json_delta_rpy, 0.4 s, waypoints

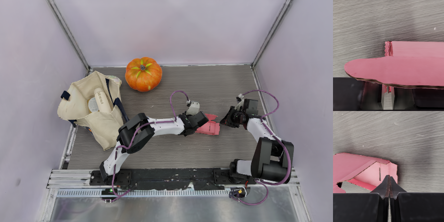R 281 -282 61, 56 32 -77, -16 -87 -47, 0. L 289 -98 22, 68 -10 -72, -17 -98 -2, 9. Camera -168 12 962, 50 1 -87, -1 -100 -2

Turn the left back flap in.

{"right": {"position": {"x": -0.5, "y": 0.7, "z": -0.6}, "rotation": {"roll": -0.8, "pitch": -1.5, "yaw": 2.8}, "grip": 0.34}, "left": {"position": {"x": 1.1, "y": -1.2, "z": 1.5}, "rotation": {"roll": -0.4, "pitch": -0.1, "yaw": 0.0}, "grip": 0.09}}
